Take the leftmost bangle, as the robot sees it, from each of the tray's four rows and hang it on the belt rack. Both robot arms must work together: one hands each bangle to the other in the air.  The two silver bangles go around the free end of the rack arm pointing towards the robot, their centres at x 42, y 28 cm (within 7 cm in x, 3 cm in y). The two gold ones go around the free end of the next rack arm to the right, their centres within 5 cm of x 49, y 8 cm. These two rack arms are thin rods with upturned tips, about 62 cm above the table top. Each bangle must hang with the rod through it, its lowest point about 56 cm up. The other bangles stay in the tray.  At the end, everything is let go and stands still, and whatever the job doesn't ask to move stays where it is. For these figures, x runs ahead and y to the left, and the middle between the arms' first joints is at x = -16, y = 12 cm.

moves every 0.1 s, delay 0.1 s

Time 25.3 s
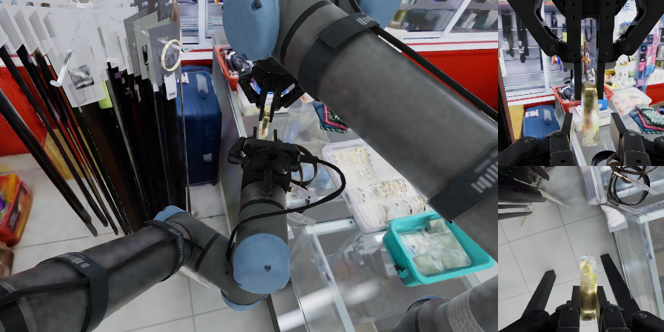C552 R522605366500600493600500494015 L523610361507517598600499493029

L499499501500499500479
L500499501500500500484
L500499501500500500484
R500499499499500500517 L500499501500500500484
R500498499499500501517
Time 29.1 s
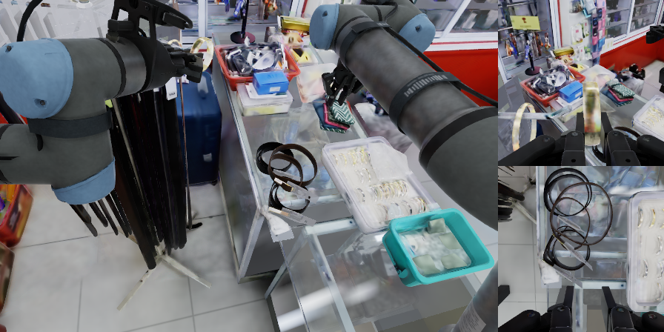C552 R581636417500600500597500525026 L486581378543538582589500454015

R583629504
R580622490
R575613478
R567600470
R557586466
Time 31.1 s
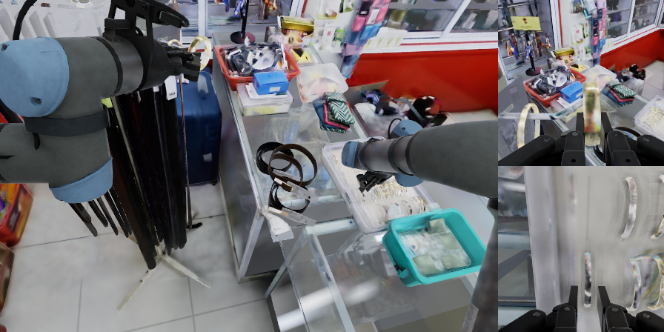C552 R634719404499600499597501526019 L484581379543538582589500454015

R501506501 L488505507
R501506501 L489506507
R501506501 L489507507
R500505501 L490507507
R500505501 L490508507
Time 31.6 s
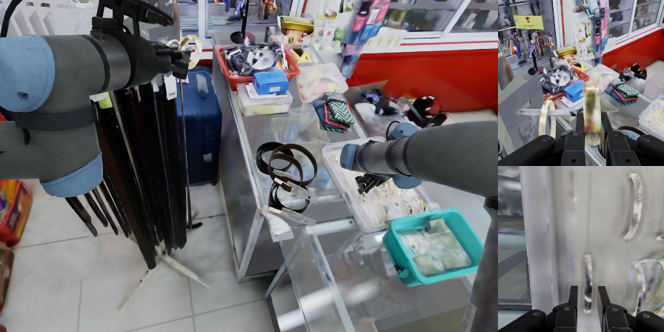C552 R634721404499600499596501526019 L479583382543538582589500454015

R500504501 L491510506
R500504501 L492511506
R500504501 L493512505
R500503501 L494514504
R500503501 L495514503
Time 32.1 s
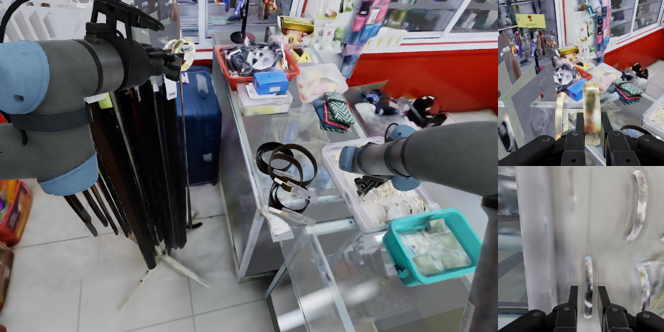C552 R634724404499600499596501526019 L475587384543538582589500454015

R500502501501500500480 L497511502500500499514
R500502501500500500480 L499507501500500499510
R500501501500500500483 L499504500500500500510
R500501500500500500493 L499503500
R500492500500500500493 L496497495500497500500
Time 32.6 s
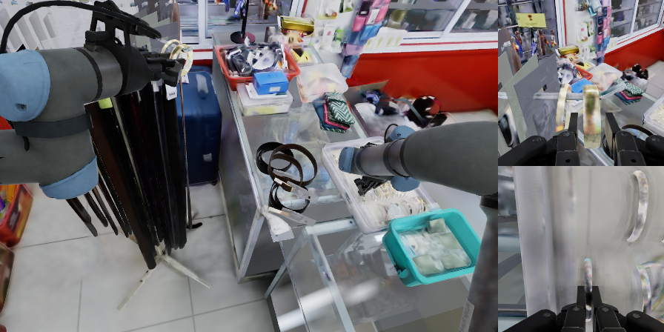C552 R635725404499600500596501526007 L475589385543537582589500454026

R500483500500500500493 L493490489501494499500
R500466500 L490479476503488498540
R501455502 L489474468504485498540
R500453501 L492474465504484498540
R500458501 L495477469504486499540
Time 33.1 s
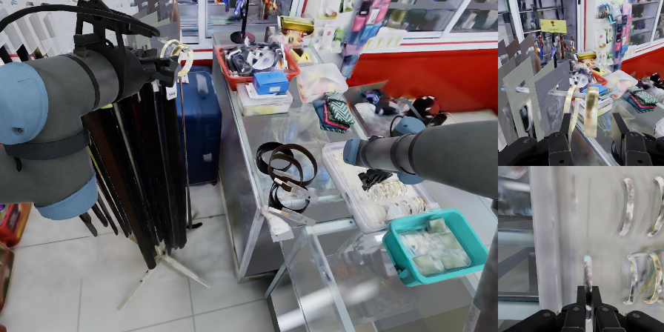C552 R634714404499600499596501526007 L471582376531533589595499468045

R500473502 L499487481502492500536
R501487503 L499495492501497500523
R501497503 L500502500500500500511
R500497502
R500498501 L500502500
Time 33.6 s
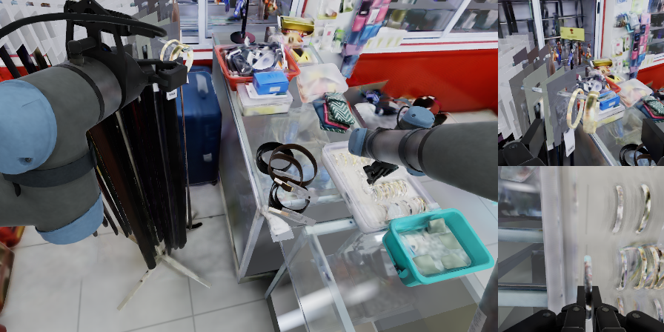C552 R635705404499600500596501526007 L470577370522530593597500477087

R500498501
R500498501
R500498501
hold
hold
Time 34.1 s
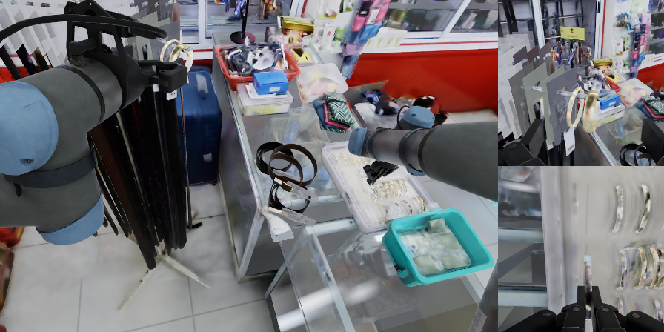C552 R635705404500600500596501526007 L470577370522531593597500477087

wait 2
L501503501
L506510505501499501500
L514520509502498501500
L523530511503497502500
L529539510504496502500
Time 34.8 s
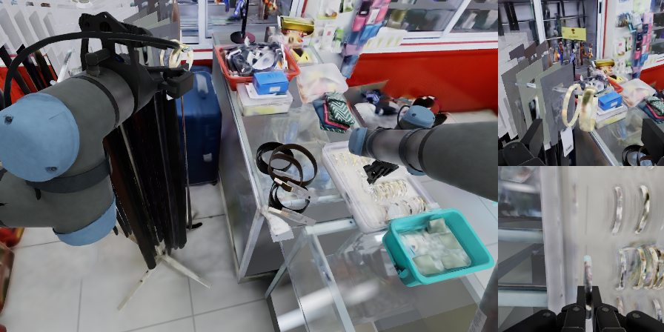C552 R635705404500600500596501526007 L473582372520529594598501479087

L536546506505495502500
L540551500506494501500
L543554492507494500500
L543555483507494499500
L542554474507494498500
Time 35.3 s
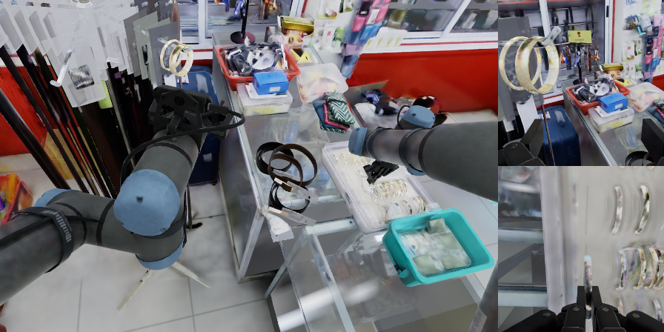C552 R635705404500600500596501526007 L490604373511520597599505488087

L538551467507494497500
L531548463507494497500
L524542462506495497500
L518535465505496497500
L513526472503497497500
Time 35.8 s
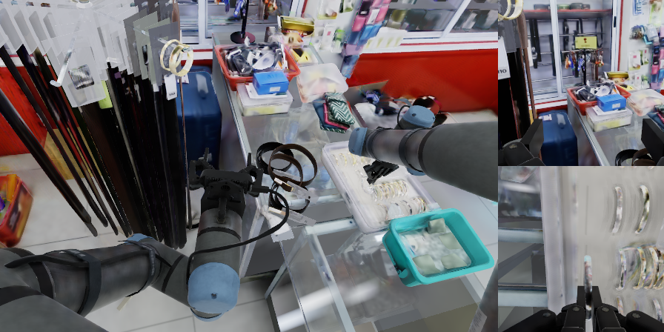C552 R635705404500600500596501526007 L505626358503509600600502497087

L507516482502498498500
L503506492
L501501498
hold
hold
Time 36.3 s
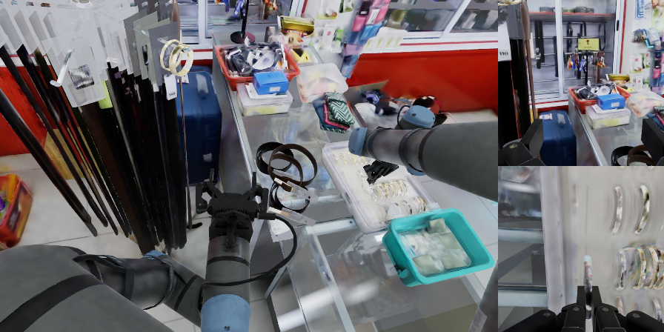C552 R635705404500600500596501526007 L508631351501507600600500499087

hold
R492495502500498500493
R470482508500493500493
R436464514500485500493
R403446515500477500493
R376431508500471500493
R358421495500466500493
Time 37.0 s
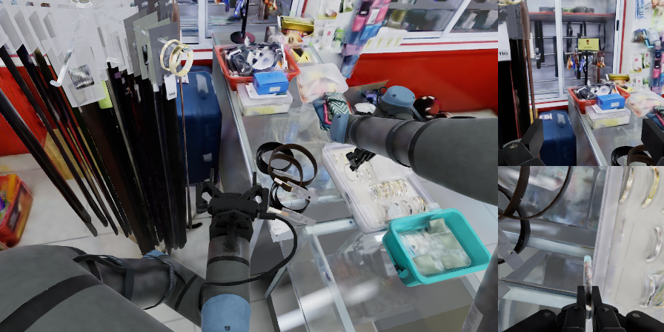C552 R609690409500600500589500546007 L508631351501507600600500499087

R406448491500477500493
R403446479500476500493
R389437461499471500493
R403445465500475500493
R413448454500475500493
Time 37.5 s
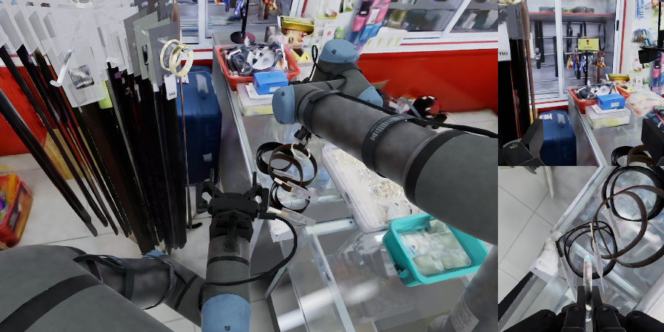C552 R556660399499600500560500580007 L508631351501507600600500499087

R411444439500472499493
R423450446500475499493
R440458445500477500493
R446460438499477500493
R437450422499472500493
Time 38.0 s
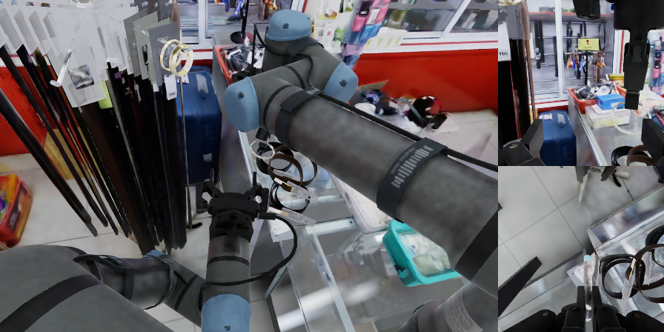C552 R523638376500600500526500597007 L508631351501507600600500499087

R459463439500479499493
R477479462500487500493
R491491483500494500493
R499500496
R500502499
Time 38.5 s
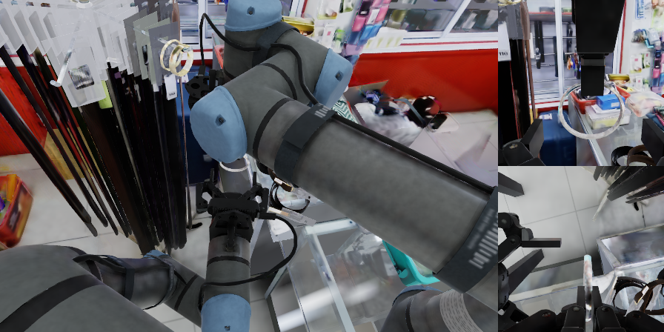C552 R508624355500600500501500600007 L508631351501507600600500499087

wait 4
L500500505
L501499511
L501499515
L501499514
L500499513
L500499513
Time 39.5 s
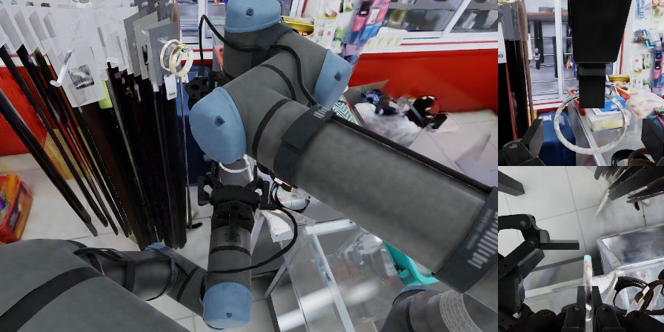C552 R508625355500600500501500600007 L509631356501507600600499499087

L500500510500500500460
L500500506500500500460
L500501502500500500460
L500500501500500500460
L501500500500501500460
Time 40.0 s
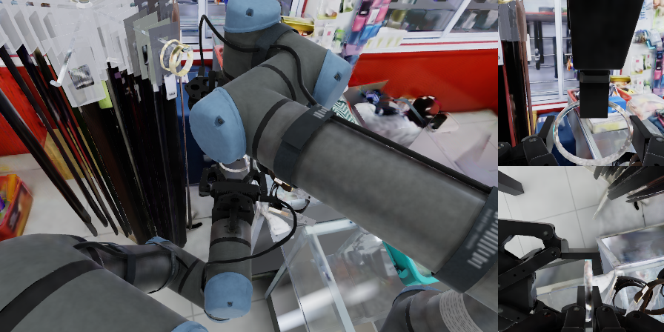C552 R508625355500600500501500600007 L509630359501507600600499500068

L500500500500501500460
R500499499500500500517 L500500500500501500460
R500498499500500500517
R500492499500500500517
R500487500
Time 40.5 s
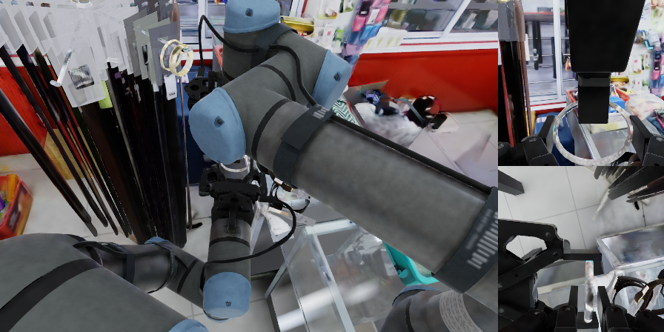C552 R508625355501600500501500600021 L509630359501507600600499499068

R503483502 L495497499
R506484503500502501500 L491494498500499500490
R509484504 L488492498
R508485503500503500500 L489493498
R519478507500504500500 L474485496500498500490
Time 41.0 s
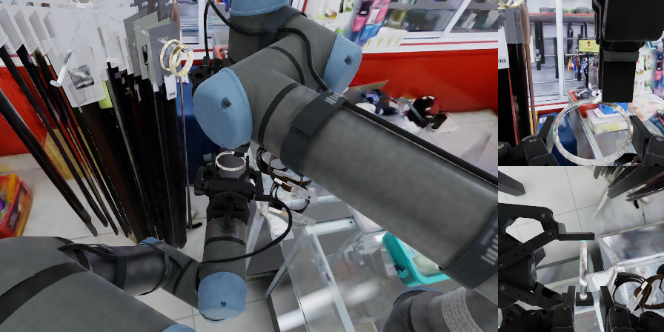C552 R510619356500600499502501600024 L506628359501507600600499499068

R529472511501507500500 L460476494500496500490
R538465515501509501500 L448467492500495500490
R538465515501509500500 L448467492500496500490
R540464515500509500500 L446466491500496500490
R539465514500509500500 L446466491500496500490
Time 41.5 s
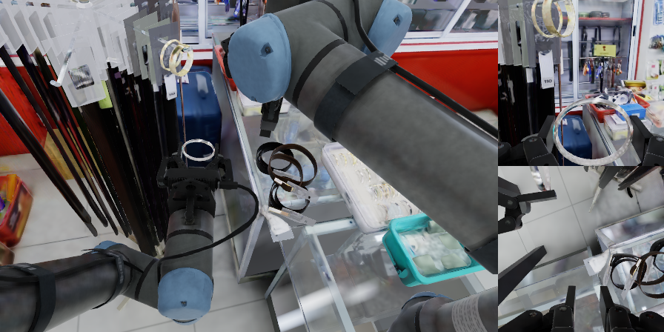C552 R524606361501600499514500599024 L486617356495507600600499505068

R540465515500509501500 L446466491500496500490
R539465515500509501500 L447467491500496500490
R539466515500509500500 L447467491500496500490
R539466515500509500500 L447467491500496500490
R539466515501509500500 L446467491500496500490
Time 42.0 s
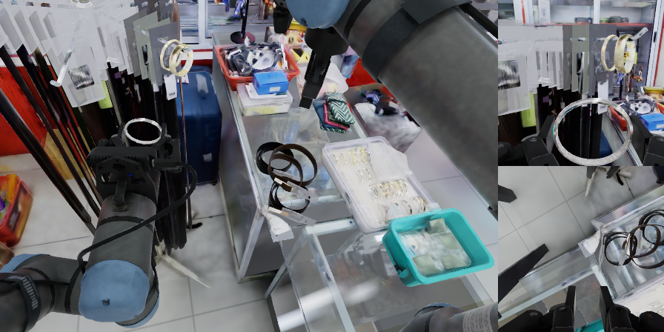C552 R542591368500600499528501596024 L462601351488507599599499512068

R540466515501509500500 L446467491500495500490
R537467514500508500500 L448468491500495500490
R537469514500508500500 L451469492500496500490
R529475511500506500500 L461475493
R523481508500505500500 L469481495500498500490
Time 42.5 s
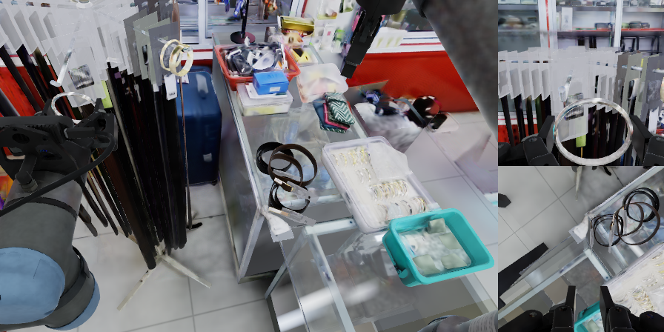C552 R559576375500600500540500592024 L438586347482507598598499518068

R511490504 L484490498
R505495502 L494496499
hold
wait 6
R500504506500501500500
R501518523500505500500
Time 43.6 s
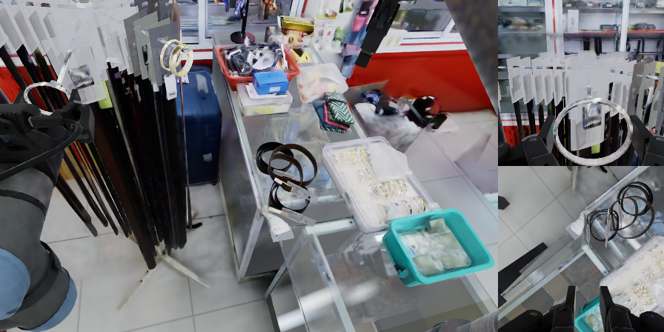C552 R563572376500600499543501590024 L432583346480507598598499520068

R503538547500509500500
R507561569500514500500
R514584585500517500500
R524605593500521500500
R536624594500523500500
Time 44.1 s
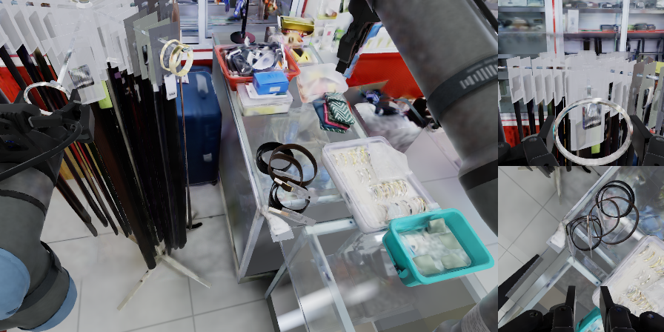C552 R566597404500600500559500581024 L432583346480507598598499520068

R527584558499515500500
R534592553499515500500
R545612554500518500500
R540599545500516500500
R543601532500516500500
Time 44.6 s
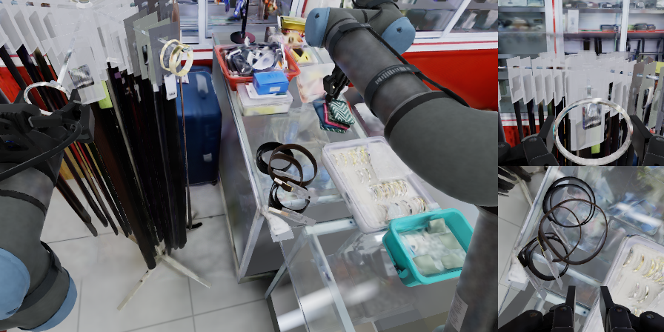C552 R583646435500600500580500560024 L432583346480507598598499520068

R550613527500518500500
R545599522499515500500
R542590511499513500500
R543592505500514500500
R553613502500517500500
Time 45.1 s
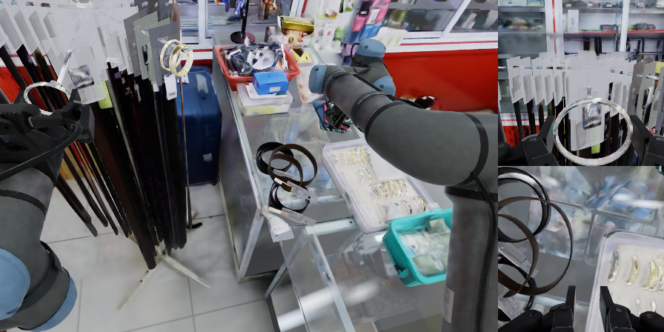C552 R599682444499600500590501543024 L432583346480507598598499520068

R540586496499513500500
R525554495499507500500
R510523497500503500500
R502505499
R500501498
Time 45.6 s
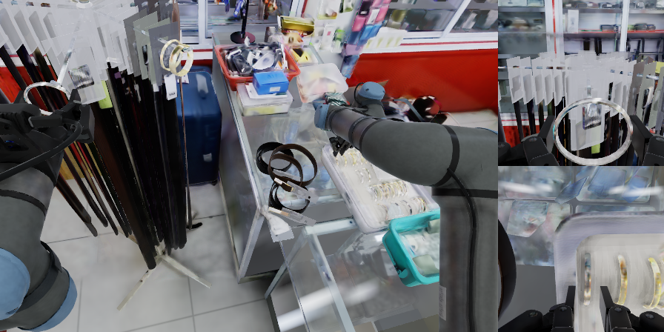C552 R616718444499600500597501526024 L432583346480507598598499520068

hold
hold
R500502500500501500490 L499501505
R500503501500501500490 L498502510
R501505501500501500491 L498502514
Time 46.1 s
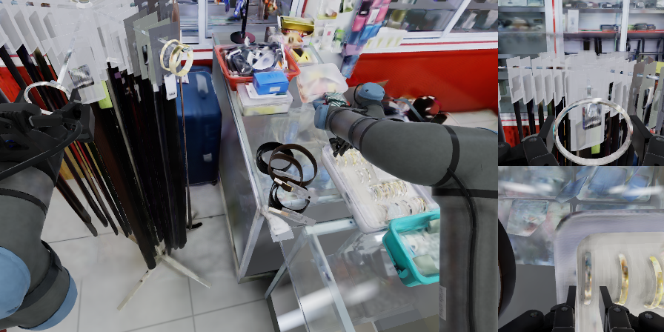C552 R616718444499600500597501526018 L432583347480507598598499520068

R501506501 L498502514
R501506501 L498503514
R500505501 L498504514
R500505501 L498505513
R501505501 L498506512
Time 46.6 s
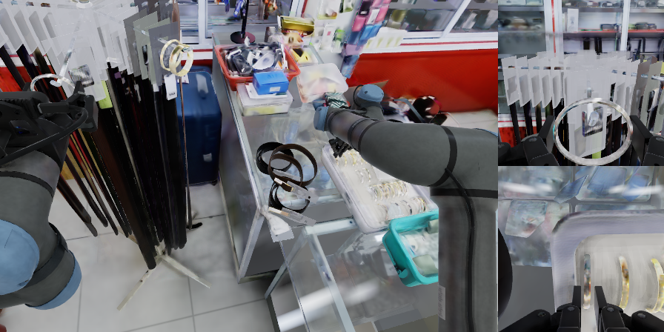C552 R616720444499600500597501525014 L431584354480507598598499520068

R501506501 L497506512
R501506501 L498506512
R500505501 L498506513
R500505501 L498507512
R500504500 L497507512
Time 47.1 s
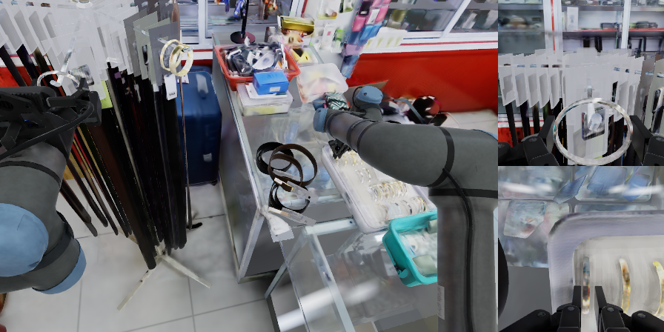C552 R617722445499600500597501525014 L430587359480507598598499520068

R500505500 L497507512
R500504500 L498508511
R500505499 L498509510
R500504500500501500486 L499507506500500500519
R500504500500501500486 L499504503500500500519
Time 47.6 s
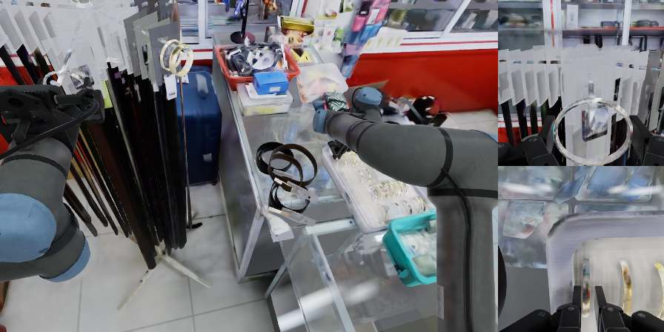C552 R617723445499600500597501525013 L429591364480507598598499520068

R500504499500500500488 L500501500500500500519
R500503499500500500493 L500500500500500500515
R500494499499500500494 L502492489
R500485498499500500494 L504484478
R500468499 L511474462
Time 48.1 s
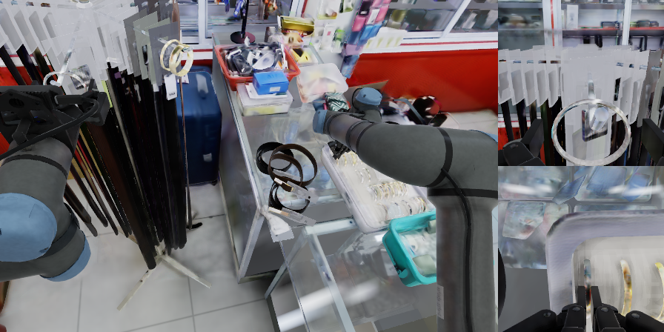C552 R617723445499600499597501525006 L429590363480507598598499520087

R500455502 L517469454
R500454501 L532466459
R500458501 L543466469
R500474501 L533479486
R500488501 L514490494
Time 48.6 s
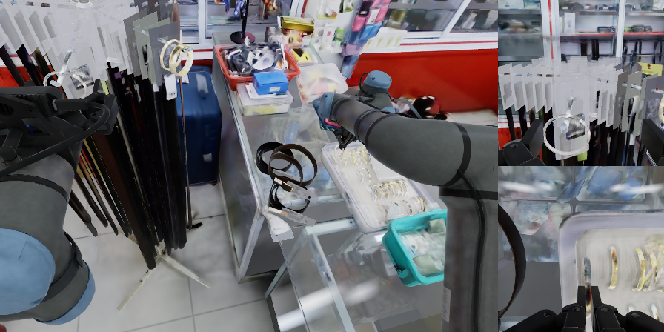C552 R617706444499600499597501525006 L442576346480507598598500520087

R500498501
R500498501
R500498501
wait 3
L503502502
L512510509500501500500
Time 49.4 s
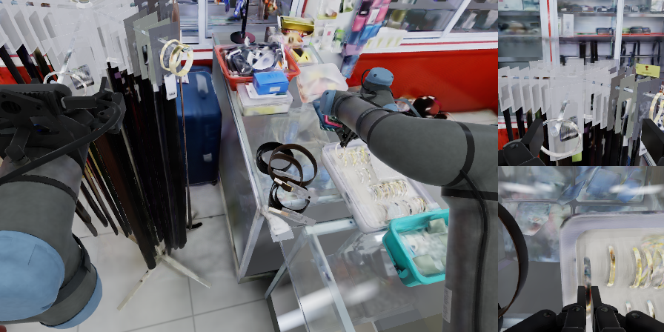C552 R617704445499600500597501525006 L444575346480507598598499520087

L528521518500503500500
L544534526500505500500
L559546527500506500500
L571557524500507500500
L580566517500507500500
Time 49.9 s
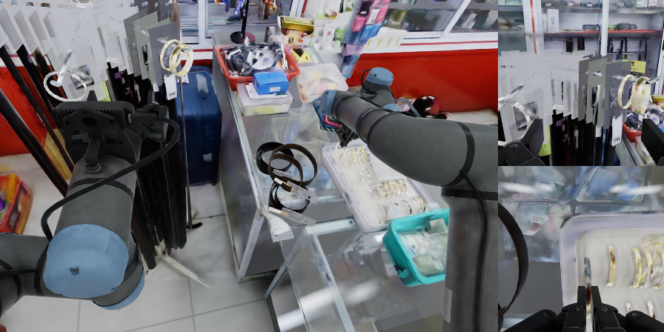C552 R617704445499600500597501525006 L461588355487507599599499514087

L585572507499507500500
L584575496499507500500
L577572486500507500500
L565564481500506500500
L549551480500504500500
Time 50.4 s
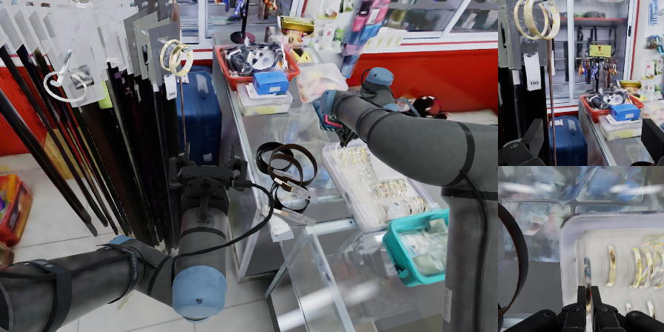C552 R617704445499600500597501525006 L495617357497507600600499503087

L530532486
L512515493
L503504498
hold
hold
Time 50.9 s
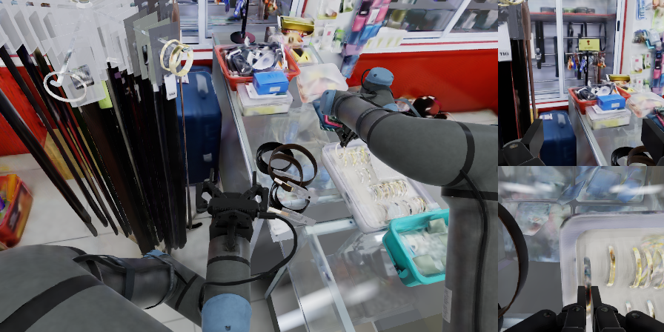C552 R617704445499600500597501525006 L508631352500507600600499500087

hold
R491494500500498500494
R466478498500493500494
R431456493500485500494
R397435482500477500494
R374419467500471500494
R414444473500480500494
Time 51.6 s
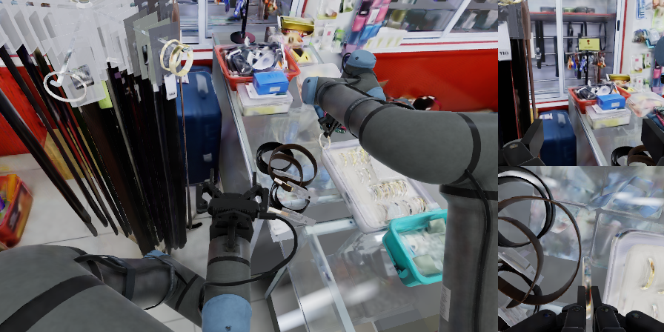C552 R589686441499600500589501545006 L508631351500507600600499500087

R409440460500477500494
R395432438500471500494
R408441445500475500494
R418444434500475500494
R417442416499471499494
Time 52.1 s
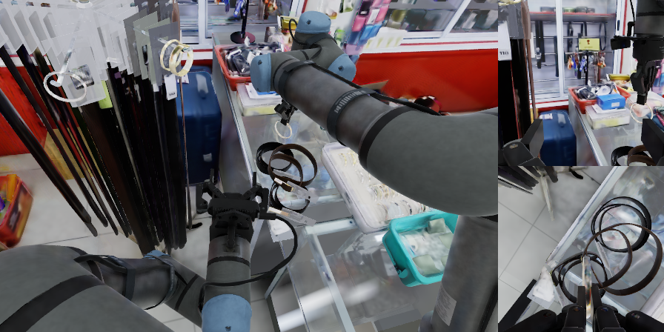C552 R546657419499600500565500576006 L508631351500507600600499500087

R428448425500474499494
R445456425500476500494
R451460414500474500494
R444450388500467500494
R465463406500472500494
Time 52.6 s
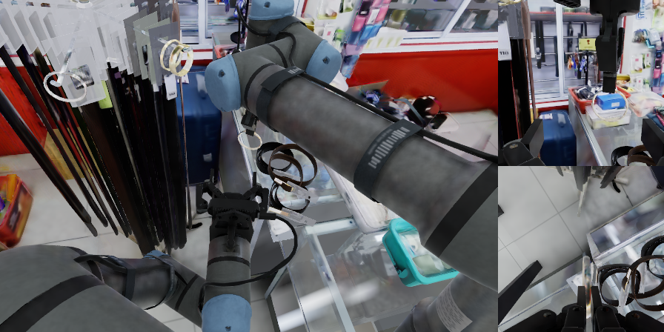C552 R516633379500600500526500596006 L508631351500507600600499500087

R480476429500479500494
R490487456499487500494
R496496481500495499494
R499501495
R500502500
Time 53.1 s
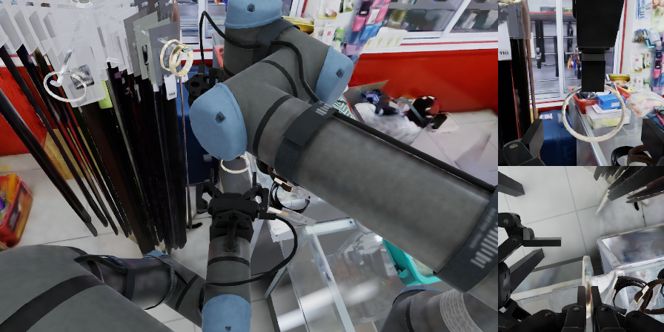C552 R508623355500600500501500600006 L508631351500507600600499500087

R501502500
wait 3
L501500505
L501500509
L502500513
L501500512
L502500512
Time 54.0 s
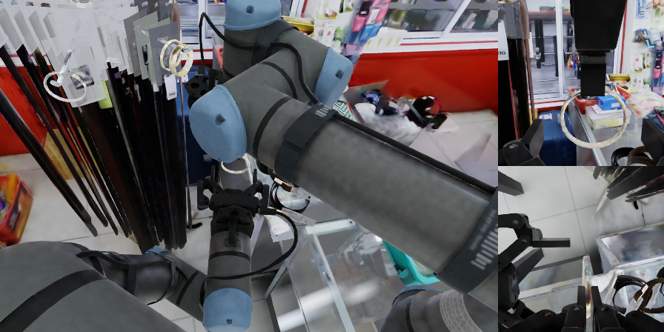C552 R508624355500600500502500600006 L509632354500507600600499500087

L501500512
L502500512
L501501511
L501500508500501500460
L500500505500501500460
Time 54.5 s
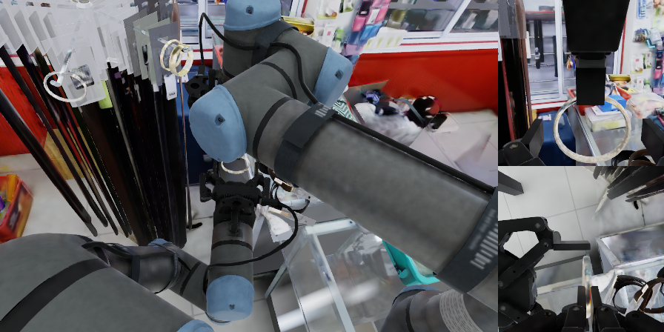C552 R508624355500600500502500600006 L509632359500507600600499500087

L500499502500501500460
L500499501500500500460
L501499501500500500460
L500499501500500500460
R499499499499499501518 L500499500500500500460
